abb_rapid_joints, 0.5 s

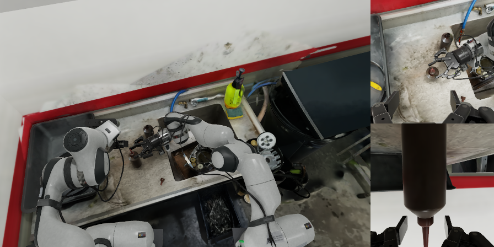R joints 15 71 31 -69 65 109 47, 460 342 149, -50 87 -4, -87 -50 1, 60. L joints 4 -58 7 -159 4 126 5, 362 353 422, 44 1 -90, 3 -100 0, 80. Camera -93 42 1256, 56 0 -83, -2 -100 -1
T_ROB_R: MoveAbsJ [15.3,71.2,30.6,-69.1,65.5,109.4,47.4], vmax, fine, tool0;
T_ROB_R: g_MoveTo 59.8;
T_ROB_L: MoveAbsJ [3.9,-58.2,7.3,-158.6,4.2,125.9,5.2], vmax, fine, tool0;
T_ROB_L: g_MoveTo 80.2;

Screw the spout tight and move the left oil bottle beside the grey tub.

T_ROB_R: MoveAbsJ [16.8,69.7,29.1,-70.2,62.7,113.8,48.7], vmax, fine, tool0;
T_ROB_R: g_MoveTo 89.3;
T_ROB_L: MoveAbsJ [3.8,-34.3,5.2,-152.7,2.4,131.7,-3.6], vmax, fine, tool0;
T_ROB_L: g_MoveTo 80.7;
